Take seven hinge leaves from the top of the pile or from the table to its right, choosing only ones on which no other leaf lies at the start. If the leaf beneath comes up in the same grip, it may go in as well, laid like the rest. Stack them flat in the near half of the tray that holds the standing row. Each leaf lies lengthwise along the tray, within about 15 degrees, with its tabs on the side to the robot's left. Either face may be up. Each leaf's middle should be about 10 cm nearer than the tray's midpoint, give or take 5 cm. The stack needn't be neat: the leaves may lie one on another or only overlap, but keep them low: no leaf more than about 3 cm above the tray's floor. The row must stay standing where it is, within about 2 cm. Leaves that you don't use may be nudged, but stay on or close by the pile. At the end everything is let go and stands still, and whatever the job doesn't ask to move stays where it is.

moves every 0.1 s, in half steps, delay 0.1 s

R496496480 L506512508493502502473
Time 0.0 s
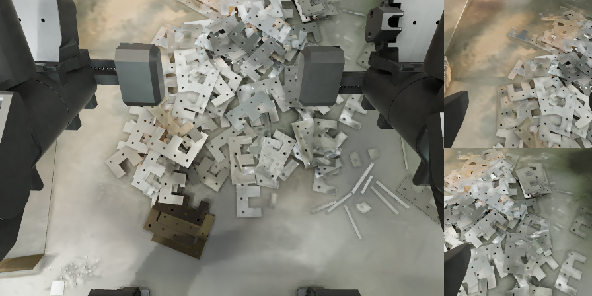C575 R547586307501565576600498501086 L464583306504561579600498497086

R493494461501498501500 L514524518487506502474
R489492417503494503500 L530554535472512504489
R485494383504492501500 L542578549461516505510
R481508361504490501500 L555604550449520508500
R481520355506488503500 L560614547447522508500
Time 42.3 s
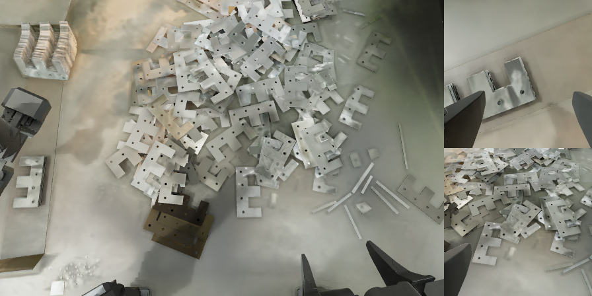C575 R540603245484556581598502518086 L411633292468594511544505590060

L580474617497564503500
L589478614496564502500
L600482605496564504500
L608484599496562504500
L617492588497562503500
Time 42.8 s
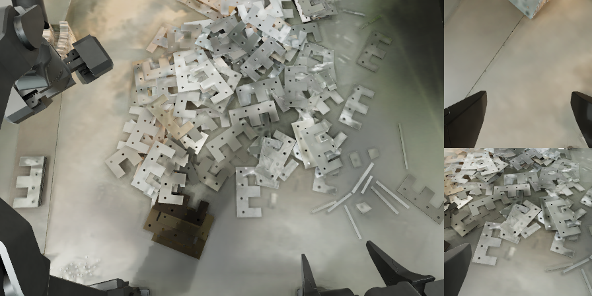C575 R540603245484556581598502518086 L434629320475594524585509553060

L621494581497562503500
L629496569499560504500
L632498563499558504500
L637502552499558504500
L639504543500558506500
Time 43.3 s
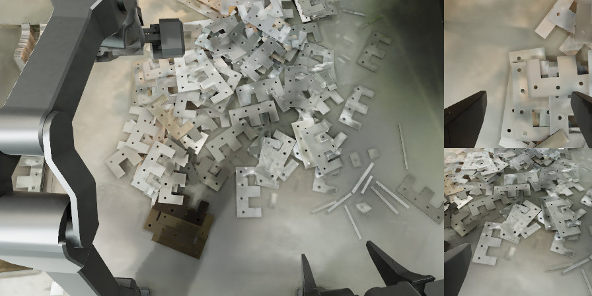C575 R540603245484556581598502518086 L467628337488594532599511503060

L644508532500558506500
L647510526500558506500
L646514512500556506500
L646516506500556506500
L637520495500552506500
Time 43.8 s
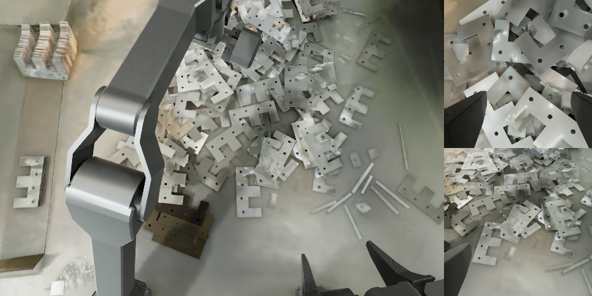C575 R540603245484556581598502518086 L503632342501593536588516456060

L626520490502546504500
L589518489500532503500
L556518492497520503500
L522510496499510501500
L507504498
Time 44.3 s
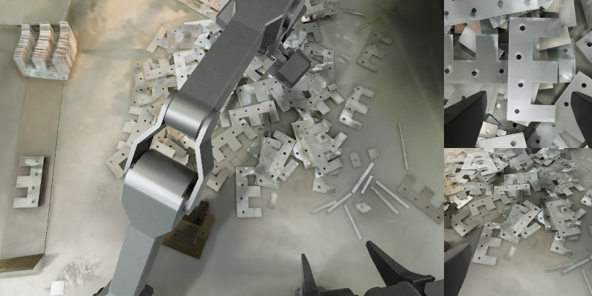C575 R540603245484556581598502518086 L523636339507594534574518435060

hold
hold
hold
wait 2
L491510492494498503500
L485522484490498505500
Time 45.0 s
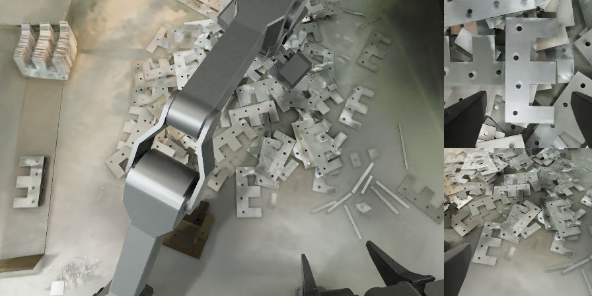C575 R540603245484556581598502518086 L523637339507594533573518434060

L481534482486498509500
L482544484483498509500
L487538491489500506500
L491532498494500503500
L496522502
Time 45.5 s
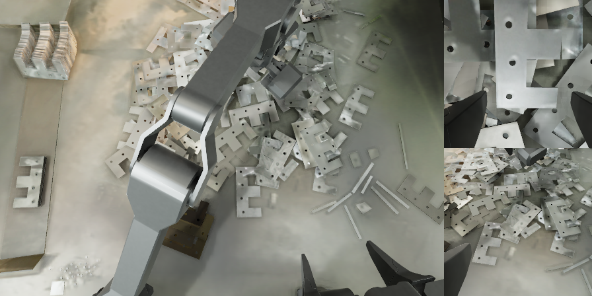C575 R540603245484556581598502518086 L519645336502597524573515433060

L497514503
L499510501500500500490
L500504500500500500490
L499504499500500500488
L499500499500500500488
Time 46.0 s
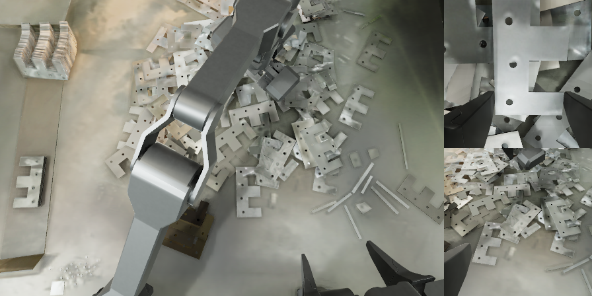C575 R540603245484556581598502518086 L519647336501597524573515434047

L500500500500500500492
L500500500500500500493
L500492500500500500494
L500486497500500500494
L501466496504500498504
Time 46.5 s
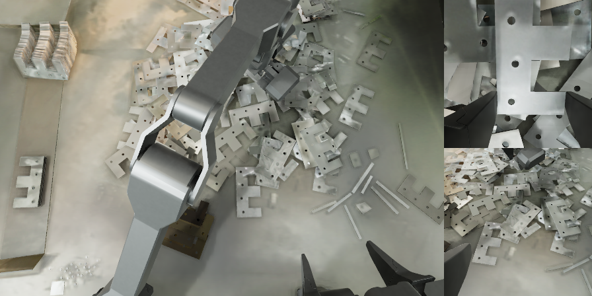C575 R540603245484556581598502518086 L519646336501597523573515434045

L503452494507500498500
L504454496
L501462499
L499480499
L500494500
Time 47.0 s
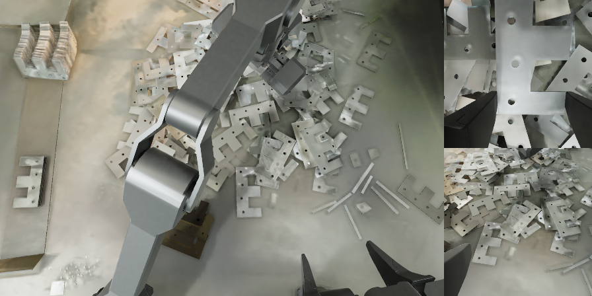C575 R540603245484556581598502518086 L519637335502596526573516434045

hold
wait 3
L485496502500490497500
L471490506500478494500
L435490509498452490500
L408490511495434487500
